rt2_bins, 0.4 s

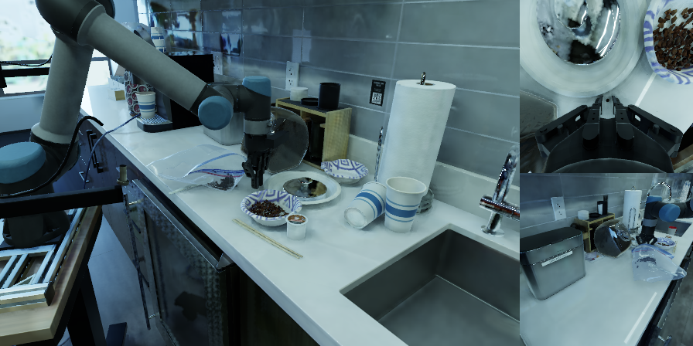R 603 17 25, 0 0 -100, -70 -72 0, 18. Camera 391 -888 460, 22 89 -40, 97 -23 1

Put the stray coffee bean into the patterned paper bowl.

0 128 128 129 128 128 128 201
